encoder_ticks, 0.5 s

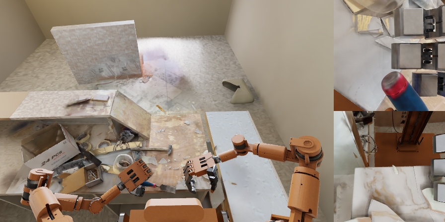R joints 15 62 -38 -89 12 -42 97, 268 -206 87, -50 -49 -71, -52 -48 70, 81, tips -131 -41 141, -184 -134 130, -161 -164 128, -132 -186 111. L joints -149 -41 25 123 -111 47 -108, 316 177 38, -4 17 -98, 100 -1 -4, 13, tips -136 63 125, -132 103 117, -85 106 114, -60 128 102. Camera -61 13 1129, 67 0 -74, -1 -100 -2
2217,2752,1621,1030,2190,1566,3147,81,-131,-41,141,-184,-134,130,-161,-164,128,-132,-186,111,357,1576,2338,3449,780,2583,822,13,-136,63,125,-132,103,117,-85,106,114,-60,128,102

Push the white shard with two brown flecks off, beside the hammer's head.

2202,2792,1637,1060,2191,1580,3158,81,-132,-42,140,-185,-135,129,-161,-164,127,-132,-185,110,348,1638,2345,3430,930,2583,672,12,-136,63,125,-132,103,117,-84,106,115,-60,128,102
